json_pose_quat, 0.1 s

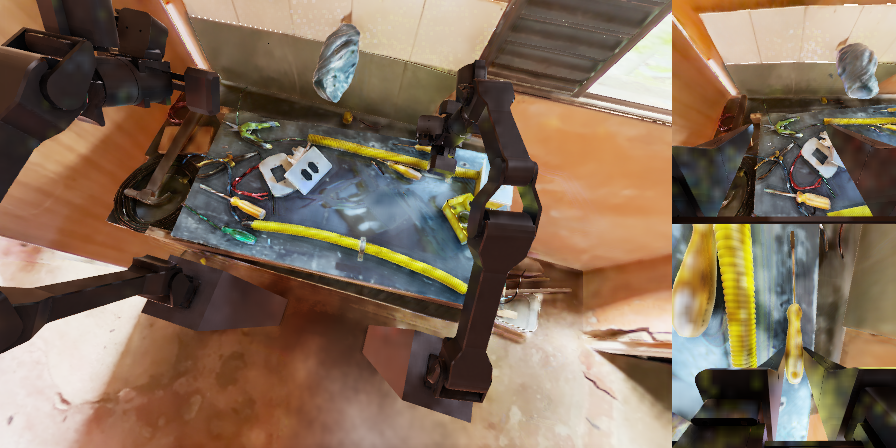R 527 -192 23, 20 11 -97, 98 4 20, 16. L 350 302 273, 76 1 -66, 0 -100 -1, 86. Camera 37 -59 645, 32 10 -94, 28 -96 0
{"right": {"position": [0.527, -0.192, 0.023], "rotation": [0.035, 0.684, 0.721, 0.107], "gripper": 0.016}, "left": {"position": [0.350, 0.302, 0.273], "rotation": [0.006, -0.910, 0.002, -0.415], "gripper": 0.086}}

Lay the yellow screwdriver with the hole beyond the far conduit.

{"right": {"position": [0.527, -0.193, 0.020], "gripper": 0.033}, "left": {"rotation": [0.005, -0.909, 0.002, -0.416]}}
